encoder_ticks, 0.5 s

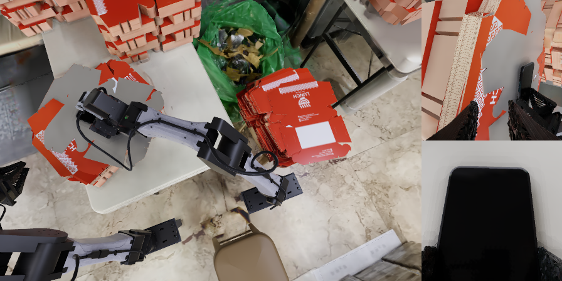R joints 47 131 112 -23 0 -1, 425 229 293, 51 54 -67, 73 -68 1, 77. L joints 56 110 94 -70 55 0, 320 464 346, 70 -42 -58, 45 -37 81, 26. Camera 42 -11 984, 25 -9 -96, -34 -94 0
2584,3540,3325,1789,2047,2041,77,2691,3296,3118,1252,2673,2045,26

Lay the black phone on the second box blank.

2585,3538,3330,1781,2044,2044,94,2691,3296,3118,1252,2673,2045,26
